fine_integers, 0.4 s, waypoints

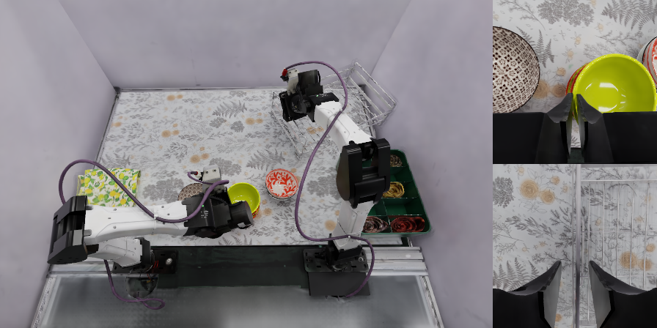R 493 -180 146, 64 29 -71, 41 -91 0, 33. L 164 45 133, 78 -1 -62, 14 -97 20, 5. Camera -127 -29 888, 48 1 -88, -1 -100 -1
49282,-17995,14616,-27049,-5766,-11084,3254,16433,4528,13310,27046,3262,13052,518

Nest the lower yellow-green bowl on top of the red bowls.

49435,-17902,14576,-27063,-5629,-11115,3386,16532,4330,13108,27114,3042,13091,0
